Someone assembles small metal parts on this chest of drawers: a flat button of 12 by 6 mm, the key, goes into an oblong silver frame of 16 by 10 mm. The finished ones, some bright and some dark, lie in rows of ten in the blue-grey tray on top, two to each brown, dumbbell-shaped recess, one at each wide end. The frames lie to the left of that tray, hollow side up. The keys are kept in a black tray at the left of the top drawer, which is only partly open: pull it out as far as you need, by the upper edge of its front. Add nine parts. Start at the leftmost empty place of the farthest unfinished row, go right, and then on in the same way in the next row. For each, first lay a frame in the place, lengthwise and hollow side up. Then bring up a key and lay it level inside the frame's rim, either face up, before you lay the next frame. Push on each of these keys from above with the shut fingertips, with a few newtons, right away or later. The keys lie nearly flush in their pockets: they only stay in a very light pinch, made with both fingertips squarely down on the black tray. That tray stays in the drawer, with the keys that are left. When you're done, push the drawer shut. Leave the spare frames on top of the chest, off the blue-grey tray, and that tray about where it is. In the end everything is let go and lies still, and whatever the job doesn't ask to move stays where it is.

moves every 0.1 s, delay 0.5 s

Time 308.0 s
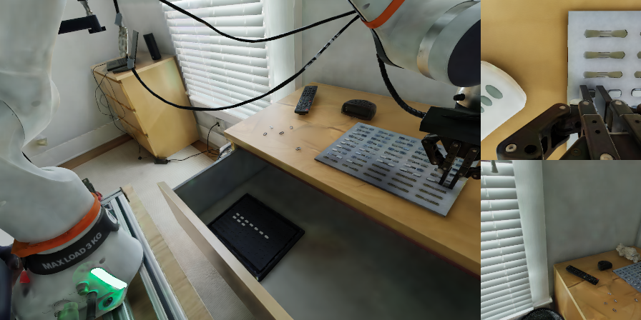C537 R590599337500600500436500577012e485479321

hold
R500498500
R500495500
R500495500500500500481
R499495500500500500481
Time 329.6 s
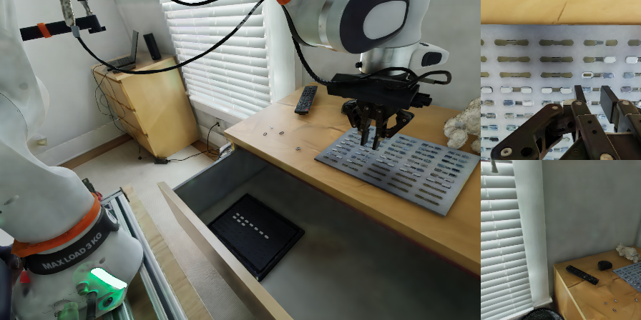C537 R562589364502600500435501576023e467460330

R498495500
R499498500
hold
hold
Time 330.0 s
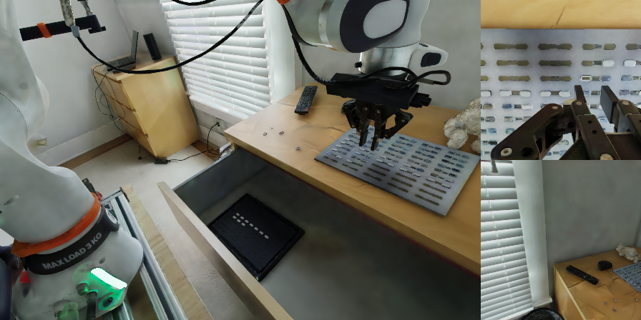C537 R561589364500600500435500576023e466460330

R500502501
R500502501
hold
hold
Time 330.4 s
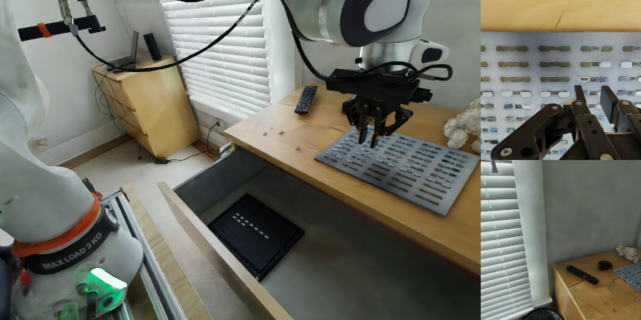C537 R560587363500600499435500576023e466459329

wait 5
R495501499501500500495
R489501498500500500495
R476501496
R465499494
R456496493
R451494492501499497500
R450492491501499496500
R449491490501499496500
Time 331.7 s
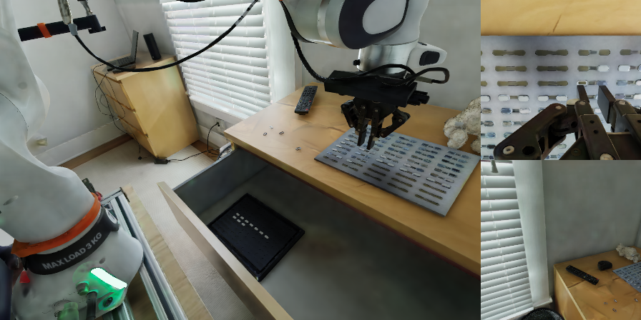C537 R558589363498600499435499576018e465458329

R448491490501499496500
R447492490501500497500
R461492494501500497500
R461492494501500496500
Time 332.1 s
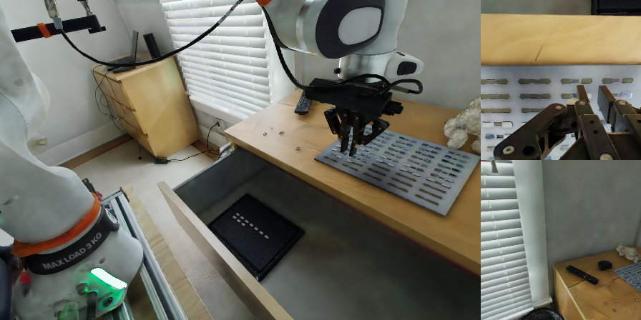C537 R547590362497600499435499576018e460455328

R460493495502500496500
R455494494502500496500
R465494496502500497500
R464497496501499496500
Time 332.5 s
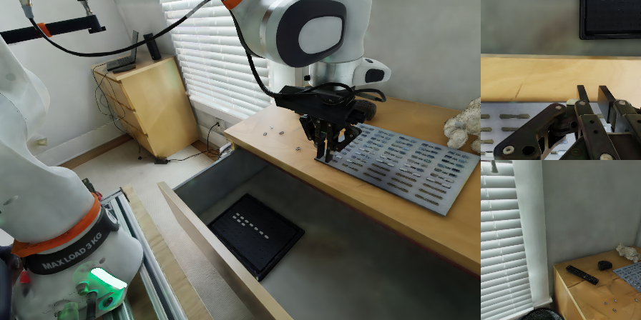C537 R531590358497600499434499575018e451449326

R463502497501499496500
R458507497501499496500
R459515497501499496500
R462522498501499496500
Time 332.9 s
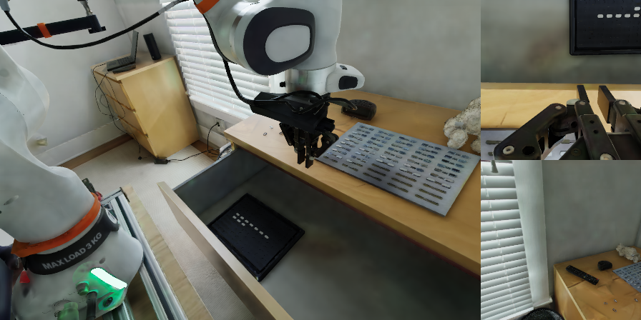C537 R520591356497600499434499575018e444445324

R466527498501499496500
R474534500501499497500
R482540502501499497500
R488546504501499497500
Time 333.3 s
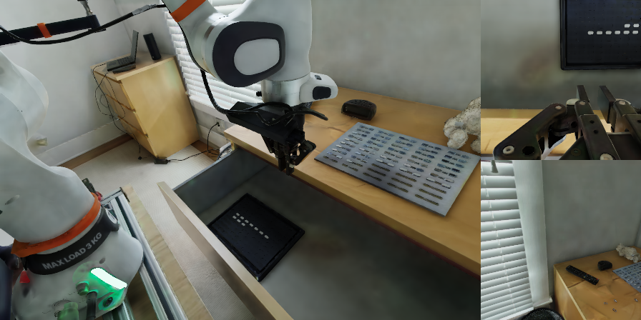C537 R508594355498600499434499575018e439443324

R495536504
R498539505
R501541505
R503546506
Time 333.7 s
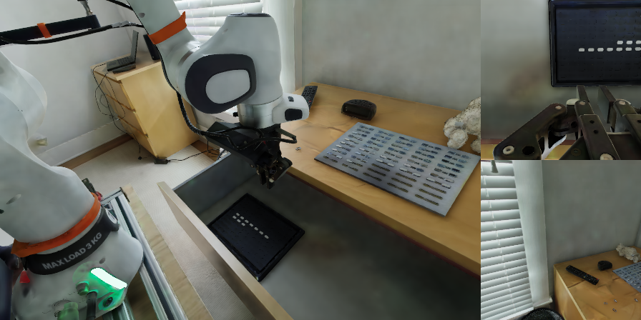C537 R498603353499600499434500575018e442445325

R505537506
R506541506
R507543506500498498500
R507549506500497498500
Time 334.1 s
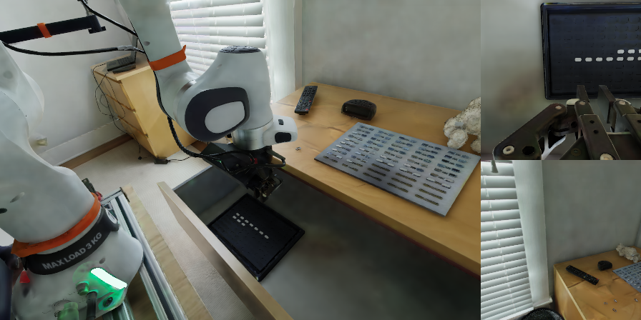C537 R495613353500600500434500575018e450449329

R508539505500498498500
R509542505500498498500
R510543504500498497500
R511544504500498497500
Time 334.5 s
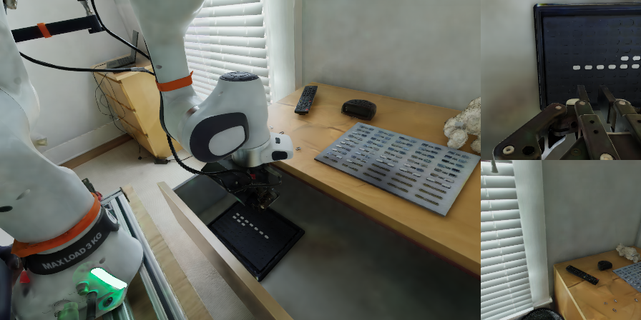C537 R493624354499600500434500576018e461458336

R510538503500498497500
R510534503500499497500
R511530503500499497500
R511526503500499497500
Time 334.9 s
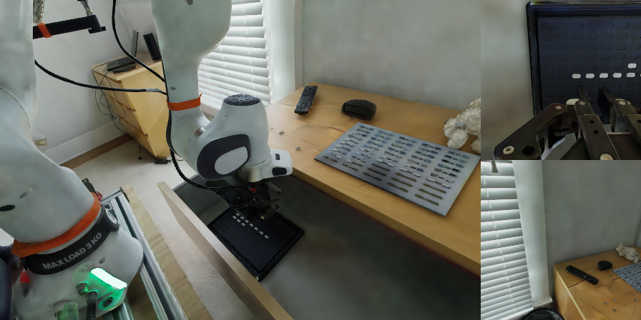C537 R492636355499600500434499575018e469467342

R511522502500499497500
R510519502500498497500
R510514502500498497500
R510513502500498497500
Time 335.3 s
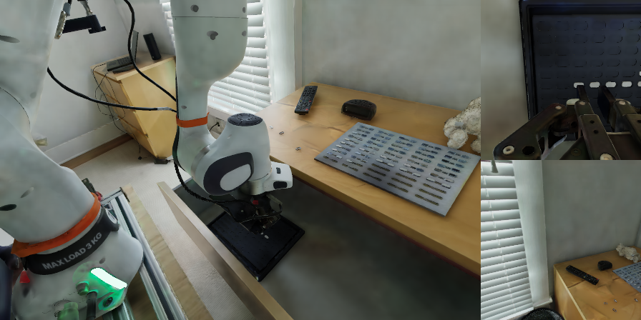C537 R492645355499600500434499575018e475476346

R510512502500498496500
R510512502500498496500
R509513501500499497500
R509510501500499497500
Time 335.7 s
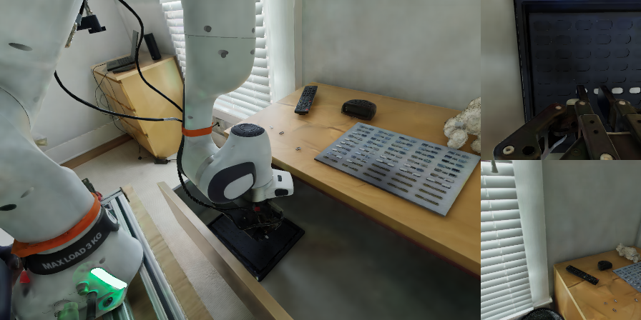C537 R492650355498600500434499575018e477482347

R509507501500499497500
R510505501500499497500
R509503501500499497500
R509503501500499497500
